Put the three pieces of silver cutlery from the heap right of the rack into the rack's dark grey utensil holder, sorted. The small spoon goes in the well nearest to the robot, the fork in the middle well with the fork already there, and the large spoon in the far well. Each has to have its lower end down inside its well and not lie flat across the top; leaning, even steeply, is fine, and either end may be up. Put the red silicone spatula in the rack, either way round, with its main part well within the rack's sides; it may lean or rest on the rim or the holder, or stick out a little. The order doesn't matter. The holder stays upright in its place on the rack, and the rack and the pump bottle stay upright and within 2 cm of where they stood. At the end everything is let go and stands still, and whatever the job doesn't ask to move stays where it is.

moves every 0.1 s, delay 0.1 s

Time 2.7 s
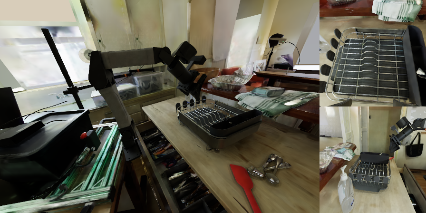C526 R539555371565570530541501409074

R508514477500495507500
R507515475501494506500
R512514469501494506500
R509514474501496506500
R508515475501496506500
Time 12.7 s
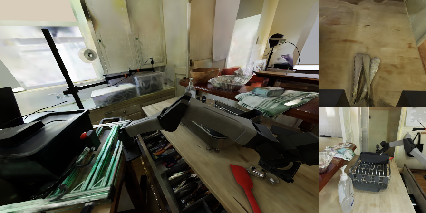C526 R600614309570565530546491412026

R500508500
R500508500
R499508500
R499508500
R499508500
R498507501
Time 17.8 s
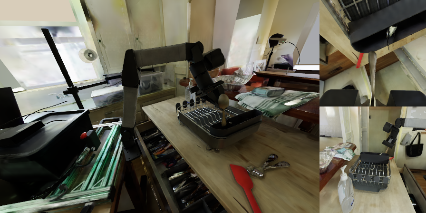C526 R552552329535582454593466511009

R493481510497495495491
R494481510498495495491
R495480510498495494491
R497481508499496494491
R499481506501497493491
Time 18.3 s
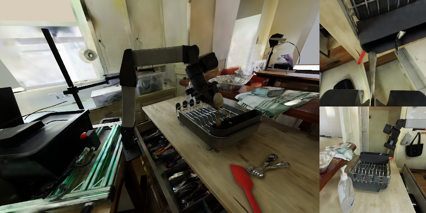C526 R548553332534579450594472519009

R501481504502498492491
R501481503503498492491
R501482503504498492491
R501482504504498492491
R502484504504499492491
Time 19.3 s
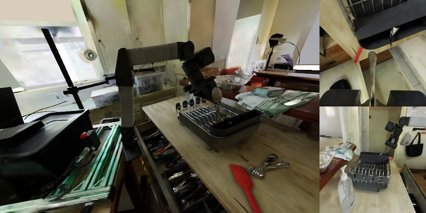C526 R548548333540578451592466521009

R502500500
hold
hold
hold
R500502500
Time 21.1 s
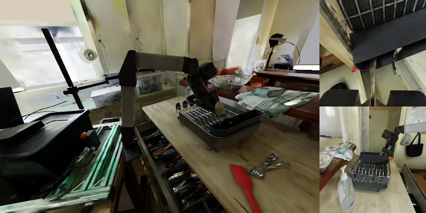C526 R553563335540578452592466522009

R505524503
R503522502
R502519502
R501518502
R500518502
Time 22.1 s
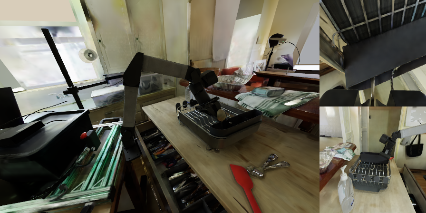C526 R557572337542578453591464522009

R496511500
R496510499
R495510499
R495510498
R495508498
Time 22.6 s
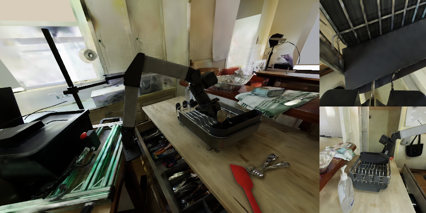C526 R557573338542578453591465522009

R497505499
hold
hold
hold
hold
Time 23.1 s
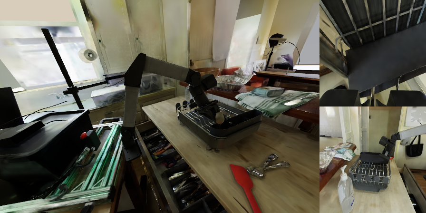C526 R556575337540578452592466521009

hold
R500500499500500500517
R500499499500500500517
R500499500500500500516
hold
hold
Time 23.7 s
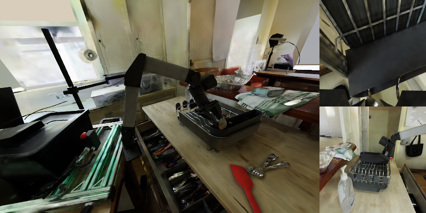C526 R556575337540578451592466521026

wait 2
R498492504501500499500
R497485508502501498500
R493468505507504495500
R491452501511507491500
R489444492516510488500
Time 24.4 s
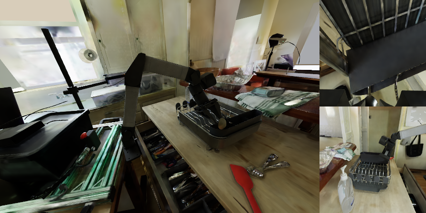C526 R556572339540578452592465519025

R485442487520511486500
R485451482523511487500
R487462483524510488500
R494476487526509490500
R499484490526507491500
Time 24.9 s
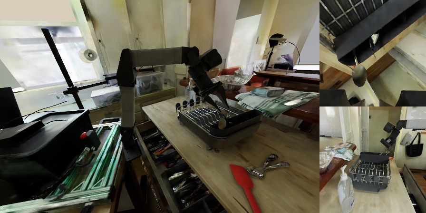C526 R555554332548579462585447495025

R507491492527506491500
R514498494527506491500
R522509496528505492500
R528517497529504493500
R533523497529504493500
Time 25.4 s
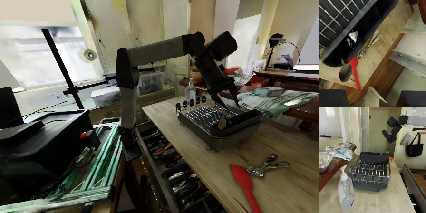C526 R559552325554582480576442469025

R538522497528504491500
R531513501521502492500
R531512502520502491500
R533512501521502491500
R532510500519502491500
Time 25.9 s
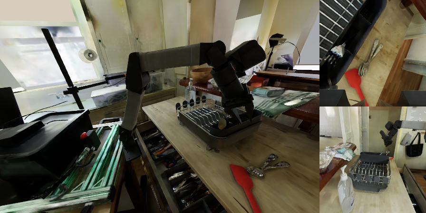C526 R568562321556583496571450450025

R533517496519503492500
R533521497520503492500
R532519499519503492500
R533520498519503492500
R533521498520503492500
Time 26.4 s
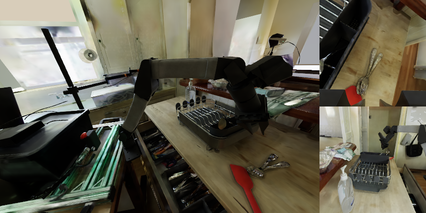C526 R578572319560579510565459436025

R532518499519503491500
R531521499520504492500
R531523500521504492500
R529519501519503492500
R529522502520503492500
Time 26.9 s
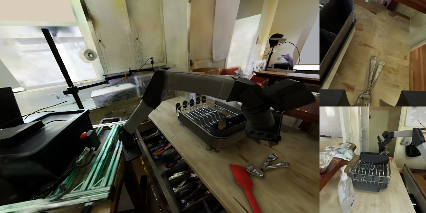C526 R588587317565572524558474423025

R529523503521504493500
R526516503518503492500
R524516503518503493500
R521512504518503493500
R519511505517503493500
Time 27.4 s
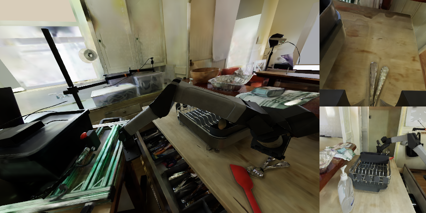C526 R595598318569565533552488416025

R516509504514502494500
R513507504512501495500
R509508504510501496500
R506509503508500497500
R504510503507500498500
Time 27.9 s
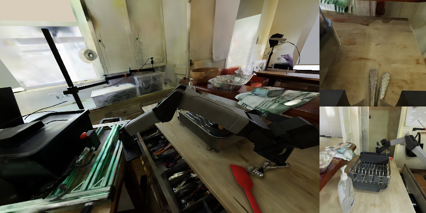C526 R600603319574555539548499412025

R503511502507500499500
R502513502507500499500
R501514502507500499500
R500512502506500500500
R500508501504500500500
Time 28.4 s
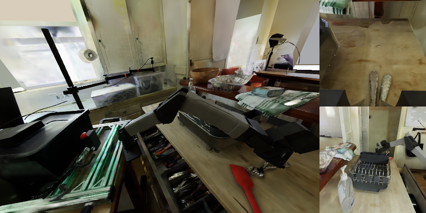C526 R602606320575552541547503412025

R500505500503499499500
R500503500503499499500
R499503500
R498504500
R498504500
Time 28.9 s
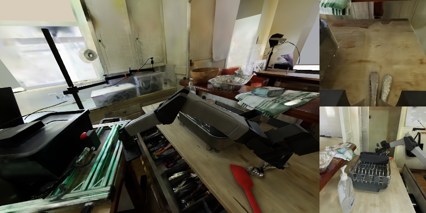C526 R602607320575551542546504411025

R498505500
R499504501
hold
hold
hold
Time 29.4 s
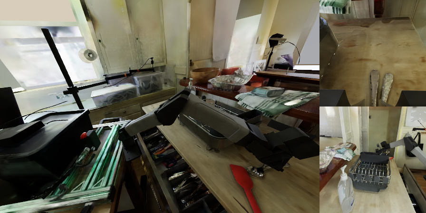C526 R602608320575550543547506412025

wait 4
R499501500
R498504500
R498506500
R499505500
R501503499
R501504499
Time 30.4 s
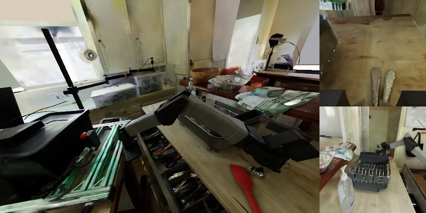C526 R601611321574551543547507412025

R501506500
R500508500
R500508500
R500509500
R500509500
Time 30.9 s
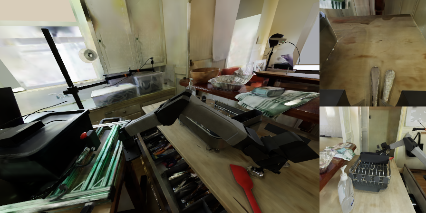C526 R601612321575550543547506412025

R500509500
R500507500
R499507500
R499507501
R499507501
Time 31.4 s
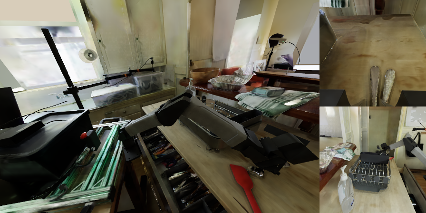C526 R601613321575549543547505412025

R498506500
R498506500
R498506501
R499506500
R499505500
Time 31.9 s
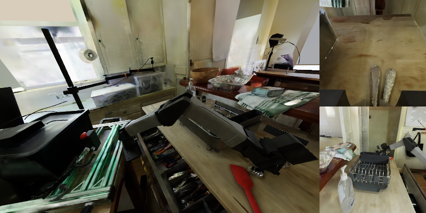C526 R601614321575549544547505412025

R499505499
R499504499
R499503498
R499503498
R499503499
R499502499
R499502500
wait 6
R499501499500500501474
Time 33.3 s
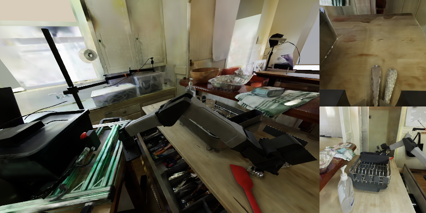C526 R601615321575549544548506412025

R499501499500500501474
R500497501501499499487
R500498502501499499493
R500498502501499499493
R500498502501499500493
R500498502
R500498502
R500498502
R500498502
R500498502
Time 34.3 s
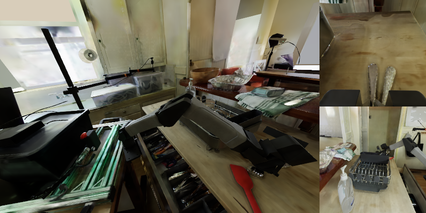C526 R601616320575551542546505411007

R500498502
R500498502
R500498501
R500498501
R500498501
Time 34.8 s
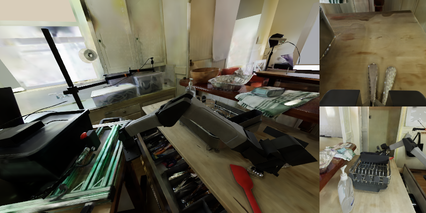C526 R601616320575551543546506412007

R501498501
R501498501
R501498500
hold
R501498500
R501498500
R501498499
hold
R501498500
R501498500
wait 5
R501492499
R501486498499500499493
R499474492496498499493
R497462487492496498493
R494449480485493496493
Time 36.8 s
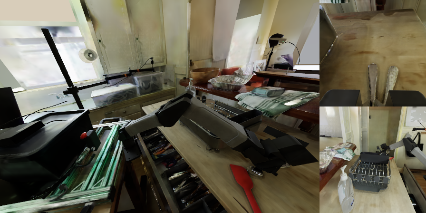C526 R600615321573552544548508412007

R491440474479490495493
R488435475475489494493
R487431477472488494493
R486433484471488494493
R486437488470488495493
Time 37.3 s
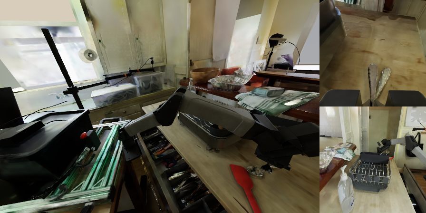C526 R596602315568559543559491419007

R485442494470488497493
R486445497469488498493
R487445503469487498493
R487444506469487498493
R486443507470488498493
